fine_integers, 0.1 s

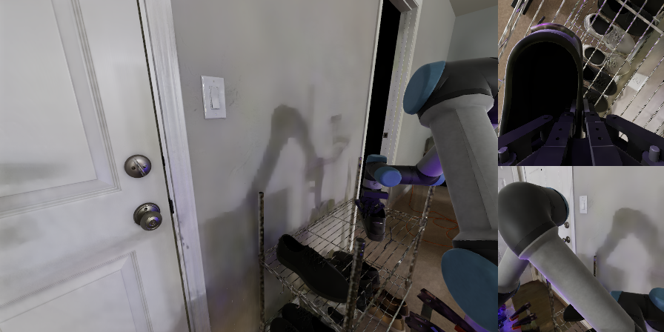R 507 -385 -35, 2 2 -100, 82 57 3, 6. Camera 154 553 466, 79 -55 -26, -58 -81 -4
50730,-38497,-3524,14554,27751,416,567

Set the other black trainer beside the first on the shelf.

51299,-36901,-3640,16314,26719,405,1
